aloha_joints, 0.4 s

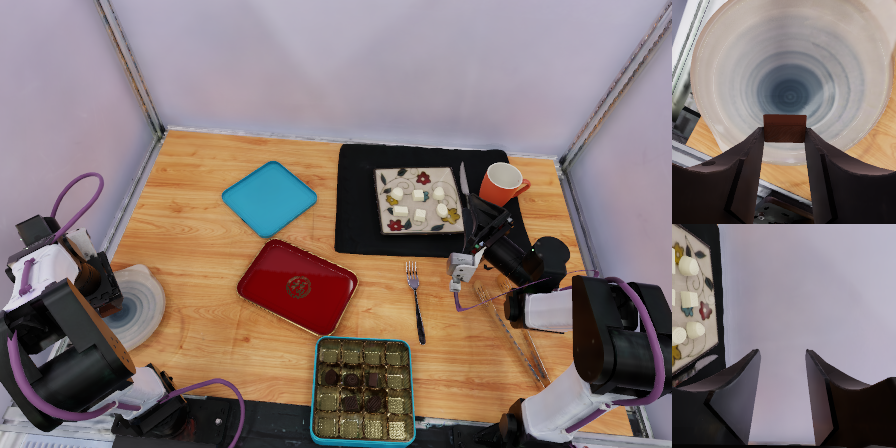R joints -3 97 27 71 -48 -89, 412 -226 180, 71 71 0, 0 0 100, 43. L joints 44 80 47 -40 2 8, 183 481 62, 24 19 -95, 59 -81 -1, 36. Camera -110 20 847, 56 2 -83, 8 -100 3
[0.768, 1.391, 0.820, -0.693, 0.029, 0.138, 0.43, -0.056, 1.695, 0.472, 1.237, -0.842, -1.557, 0.51]

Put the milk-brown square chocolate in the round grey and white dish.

[0.765, 1.382, 0.821, -0.657, 0.067, 0.181, 0.30, -0.056, 1.695, 0.472, 1.237, -0.842, -1.557, 0.52]
